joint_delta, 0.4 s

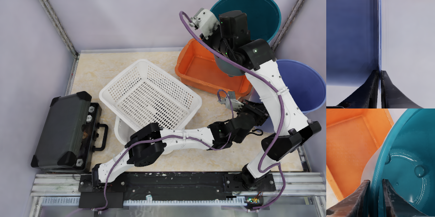R joints 28 94 117 -51 10 -33, 416 -145 401, 84 25 -49, 51 -68 53, 10. L joints -78 135 111 23 -37 -89, 225 -348 276, 76 -65 -1, 0 -1 100, 2. Camera -164 14 968, 48 3 -88, 0 -100 -4

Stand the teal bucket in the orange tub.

R482505488546472484490 L498500502497500500498
